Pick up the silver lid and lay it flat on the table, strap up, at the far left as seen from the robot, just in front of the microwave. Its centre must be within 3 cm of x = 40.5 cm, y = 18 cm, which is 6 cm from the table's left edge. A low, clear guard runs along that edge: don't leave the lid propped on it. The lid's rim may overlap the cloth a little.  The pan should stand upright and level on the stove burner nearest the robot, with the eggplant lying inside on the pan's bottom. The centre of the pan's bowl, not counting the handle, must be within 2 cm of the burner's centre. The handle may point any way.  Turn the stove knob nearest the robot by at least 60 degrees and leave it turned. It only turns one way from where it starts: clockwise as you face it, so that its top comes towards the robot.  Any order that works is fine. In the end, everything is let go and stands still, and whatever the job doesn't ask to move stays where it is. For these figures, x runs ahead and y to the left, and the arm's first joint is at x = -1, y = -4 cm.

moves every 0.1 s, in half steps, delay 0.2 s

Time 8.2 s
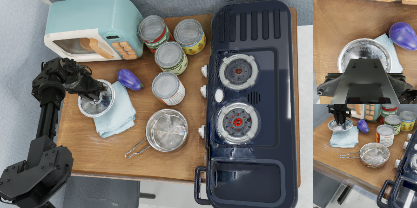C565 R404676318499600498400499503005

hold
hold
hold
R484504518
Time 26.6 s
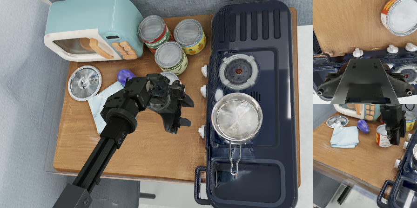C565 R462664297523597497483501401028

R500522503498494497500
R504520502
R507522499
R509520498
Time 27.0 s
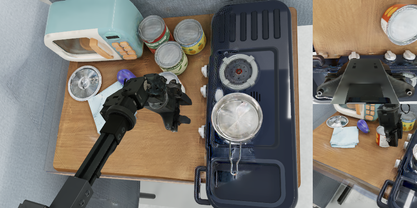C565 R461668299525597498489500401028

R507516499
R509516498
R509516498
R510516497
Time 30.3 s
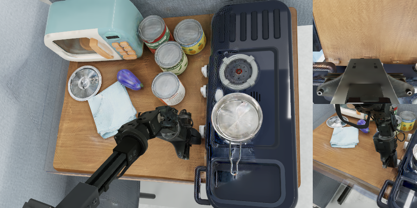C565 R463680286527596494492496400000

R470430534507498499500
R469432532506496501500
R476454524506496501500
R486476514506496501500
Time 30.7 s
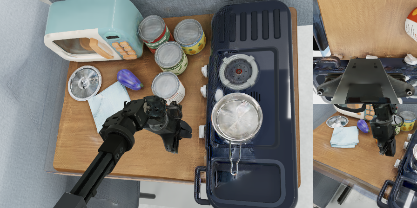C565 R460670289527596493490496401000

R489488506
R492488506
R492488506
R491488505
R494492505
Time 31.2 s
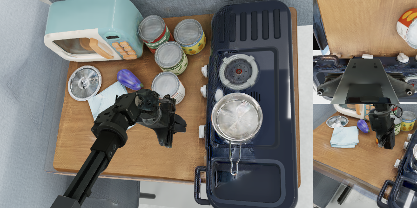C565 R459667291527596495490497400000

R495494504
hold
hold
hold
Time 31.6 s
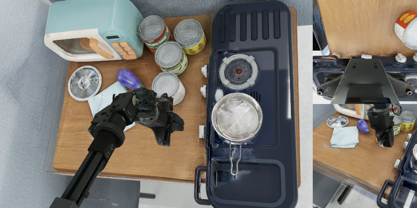C565 R458666291526596496491498400000

hold
R481500518503510508540
R462502535506520513540
R452504546507526515540
R448510544504526518522
R446514545501528517509
R446514545501528517500
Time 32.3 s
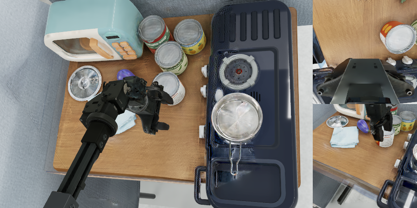C565 R451663299517599500478504402045

R449518545501526517500
R452520546499526518500
R453522547498528517500
R454526549496528518500
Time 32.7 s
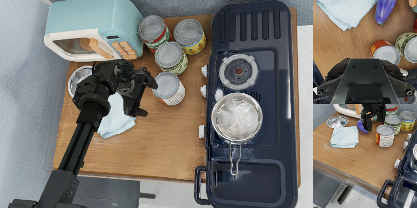C565 R440663308504600501460503408050

R456528550496528518500
R459530548495528517500
R475526527495516509500
R480526523493514508500
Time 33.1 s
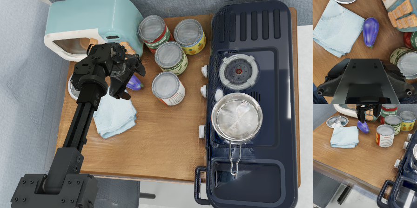C565 R431665319491600503443497418050

R478524527495518509500
R477526529495516509500
R484524515494510505500
R489526509494506502500
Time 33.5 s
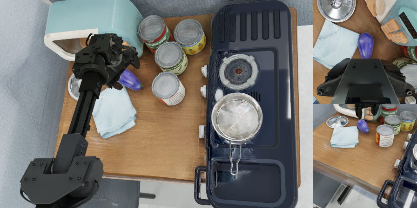C565 R427667325484599503436493424050

R492528506496504501500
R494530505
R494528505
R494524505
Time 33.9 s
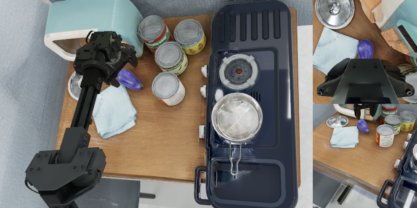C565 R425670327483598502435490425050

R492524506
R493524508
R495522507
R498518504
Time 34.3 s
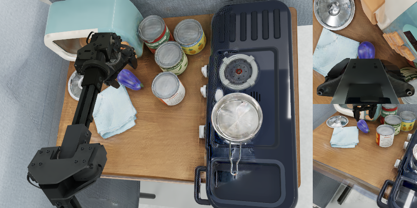C565 R423672327483598501435489425050

R500512503
R501510502
R501512502
R501510502
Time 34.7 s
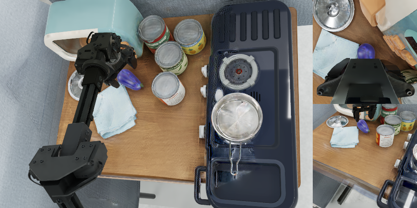C565 R423673328483598501435489425050

R502510499
R502506499
hold
hold
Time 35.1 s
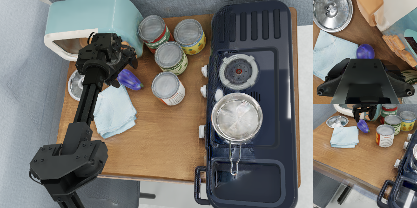C565 R423674328483598501434489426050

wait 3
R496516501
R494530502
R492536499
R493524498
R495518497
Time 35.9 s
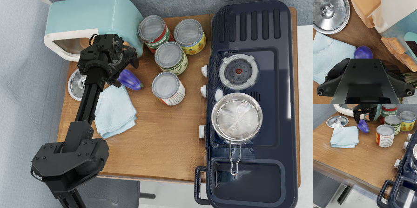C565 R422677329483598503433490426050

R496516498
R496518498
R495520497
R495520497
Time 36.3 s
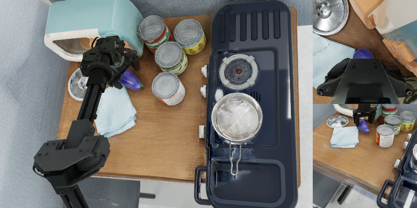C565 R422680330483598502433490426050

R495518497
R495516497
R496510495
R498506497
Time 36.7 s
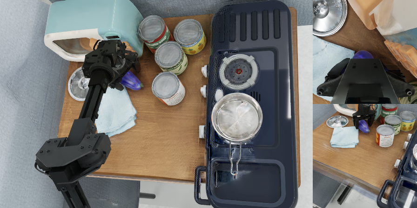C565 R421684330483598502433490426050

R500502497
hold
R499500498500500500460
R500502497500500500460
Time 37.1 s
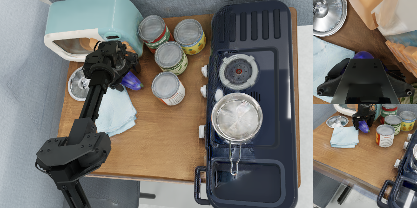C565 R421684330483598502433490426050

R499502498500500500462
R499500498500500500464
R499500498500500500464
R499500498498500501464
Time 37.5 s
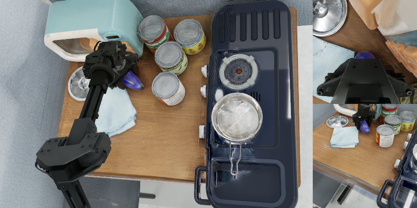C565 R421684330483598502433490426036

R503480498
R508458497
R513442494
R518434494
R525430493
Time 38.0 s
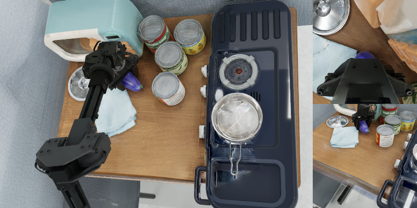C565 R420683328482598499434487426036

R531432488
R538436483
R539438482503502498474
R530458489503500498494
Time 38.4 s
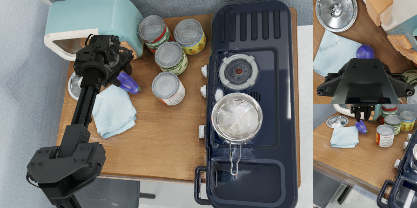C565 R422672326481598499434487426016

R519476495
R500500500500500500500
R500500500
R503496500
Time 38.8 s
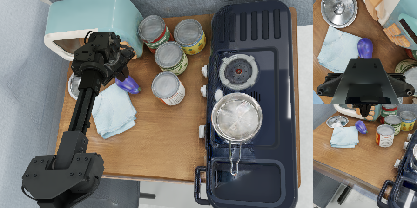C565 R425667324481598501433488427000

R507494499
R499508506498500494540
R491516512495500491540
R487516513494500489540
R486520511494498492522
R491518507496498495509
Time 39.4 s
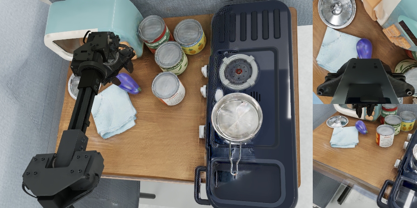C565 R424668325483599500431488428036

R495514504
R499512506498500494500
R499510506498500494500
R496512508
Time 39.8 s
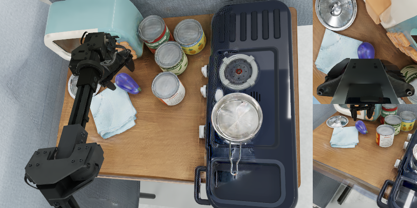C565 R422672326486599497431488428050

R498508507
R502502506
R504498505
R504496505
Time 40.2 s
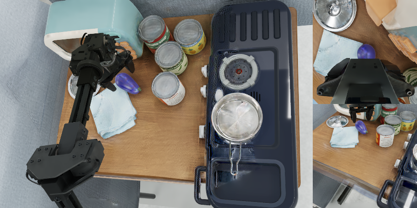C565 R421674326487599495431487428050

R505496506
R504496505
R504496505
R504498505
R502498503
hold
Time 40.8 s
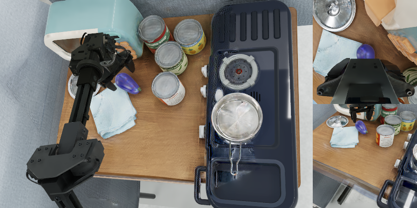C565 R421674326487599496431488428050

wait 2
R499514498
R494530499
R496538498
R495538494496500498500
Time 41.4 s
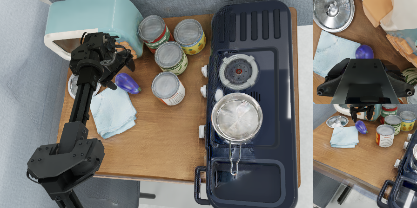C565 R421675327488599497431489428050

R495532494
R496520495
R496516495
R496518495
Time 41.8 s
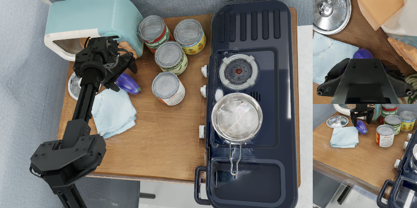C565 R420680328488599497431489428050

R498520494
R497522492
R496520495
R496516495
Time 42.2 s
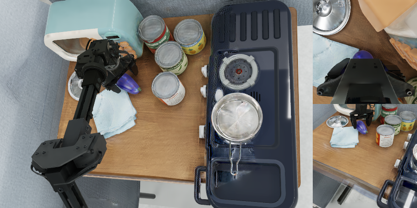C565 R420682328489599497431490428050

R499510496
R499506496
R498506494
R499504496
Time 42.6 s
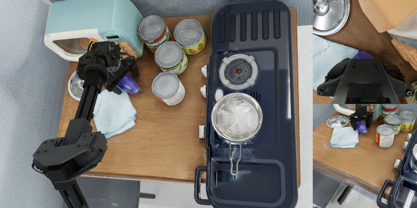C565 R420684327489599496431490428050

R499504496
hold
hold
hold
hold
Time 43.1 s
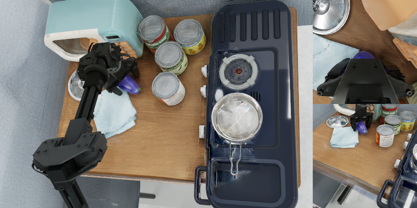C565 R420685327489599496431489428050

R498500501498500501460
R500500500498500501460
R500500500500500500462
R501500502500500500464
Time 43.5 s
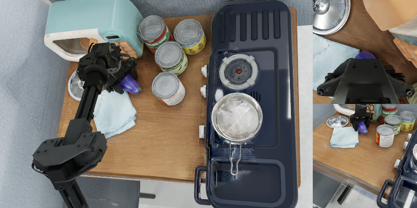C565 R420685327489599496431489428038

R500500500498500501464
R500500500500500500464
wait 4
R503482500
R504462502
R508446501
R511440501
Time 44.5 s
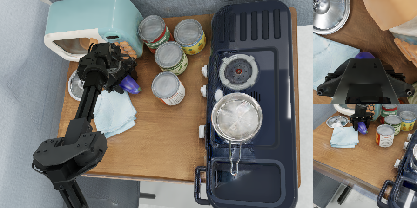C565 R420685326489599494431488428036

R519428498
R522426493
R531426488
R539426482
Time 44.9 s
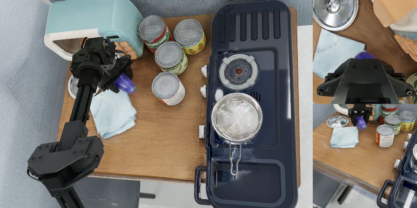C565 R420677325488599492432487428036

R530450486
R519474495
R510490497
R510492497
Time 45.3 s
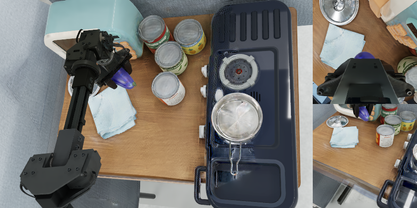C565 R424666323488599495431488429036

R509492498
R508492497
R509494498
R506496498
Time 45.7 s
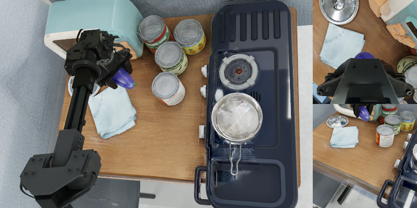C565 R424666323488599495431488429036

hold
hold
hold
hold
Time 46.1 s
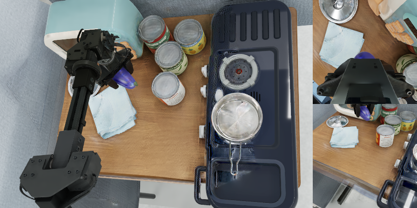C565 R425666323488599495431488429036

R524494489
R548486480500500497490
R566480474
R571478474503504498490
R571484474
R571486474505504496490
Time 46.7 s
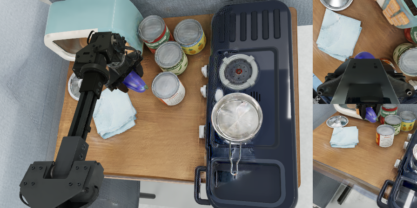C565 R433663318490599494432489427036

R572490471503504495490
R573492473503504495490
R574494475505504496490
R576496473505504496490
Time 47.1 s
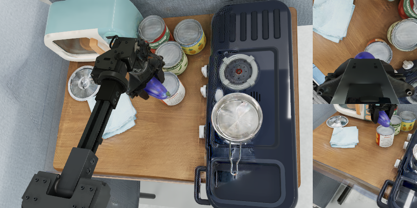C565 R446661312492599494432490427036

R575496472505504496490
R575498472505504496490
R575498472503504495490
R573496473503504495490
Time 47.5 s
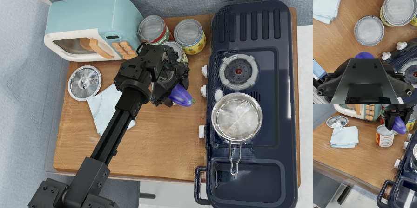C565 R459661307494600495432492427036

R573496473505504496490
R575498472505504496490
R573504470503506495490
R570510473503506495490
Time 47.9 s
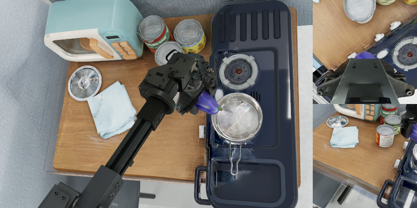C565 R472660302496600497433495426036

R545510482
R530524489
R521536494
R516538495
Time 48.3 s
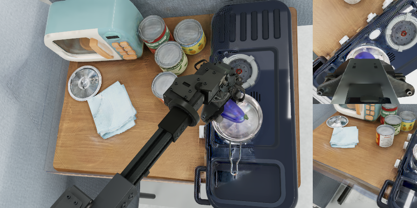C565 R483660297499600499431499428036

R510530497
R506528501
R504528502
R501528502
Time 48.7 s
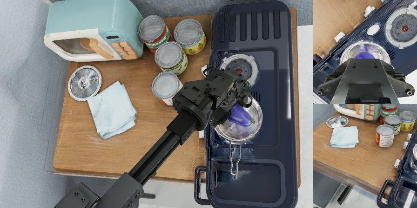C565 R485664296499600500430499428036

R500526500
R501526502
R501526502
R501526502
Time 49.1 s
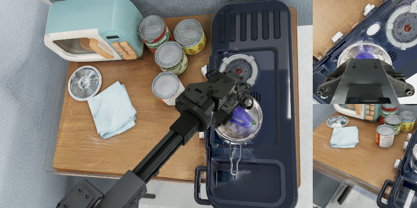C565 R486668296499600500430500428036

R501520502
R501512502
R501510502
R501510502
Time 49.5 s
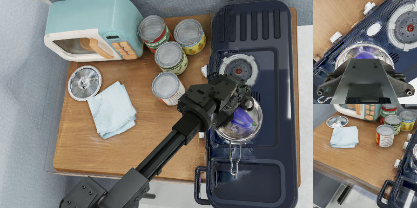C565 R486670296499600500430499428036

R501508502
R501508502
R500506503
R500504503
hold
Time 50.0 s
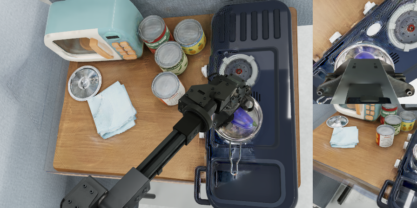C565 R486671296499600500430499428036

hold
hold
R500500500500500500514
R500500500500500500508
R500500500500500500506
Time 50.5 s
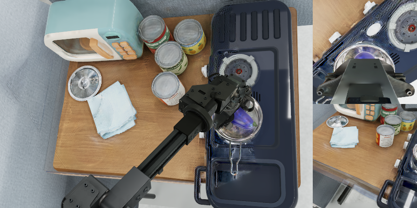C565 R486671296499600499430499428037

hold
hold
hold
R500476500
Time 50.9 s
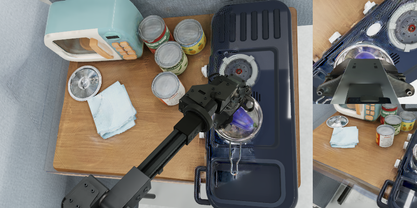C565 R486671296499600499430499428044

R500454500
R497438500
R494428502
R482426496
R469432494
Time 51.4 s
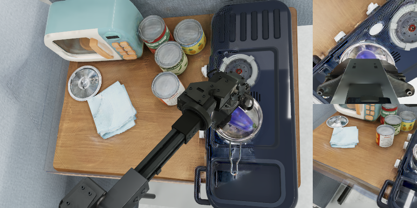C565 R485666295497600497431496428044

R456442489
R446450487
R439454484
R440454486
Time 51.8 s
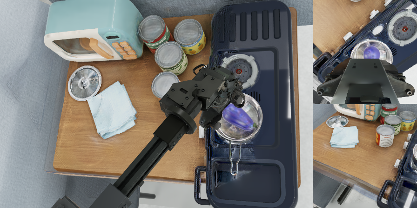C565 R481656294498600499430498429044

R460468491
R480482498
R490492497
R492496496
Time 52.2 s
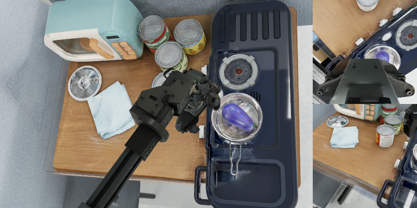C565 R474650292499600500431499428044

R493494498
R493494498
R494496499
R496496501
hold
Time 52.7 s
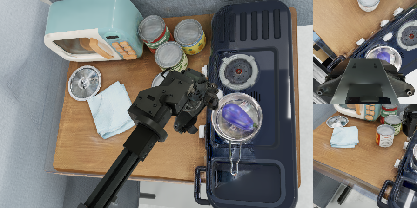C565 R473649291498600499431498428044

hold
hold
hold
hold
